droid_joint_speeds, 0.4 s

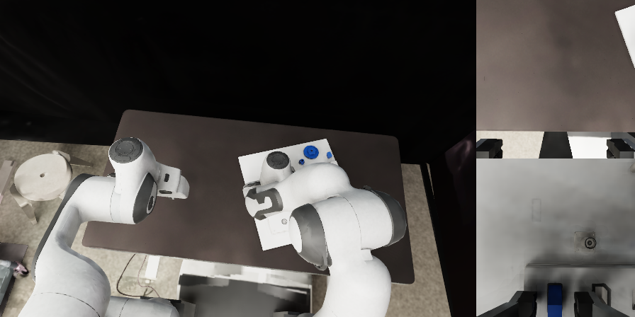R joints 12 28 5 -135 -9 162 51, 473 -91 30, -1 0 -100, 33 -95 0, 28. L joints -1 -38 1 -159 0 121 46, 332 253 310, 1 0 -100, -1 -100 0, 78. Camera 40 1 1189, 44 3 -90, 10 -100 1

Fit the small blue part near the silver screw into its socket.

[-0.01, -0.05, 0.02, -0.01, 0.01, -0.03, -0.01, 0.66, 0.00, 0.00, 0.00, 0.00, 0.00, 0.00, 0.00, 0.00]
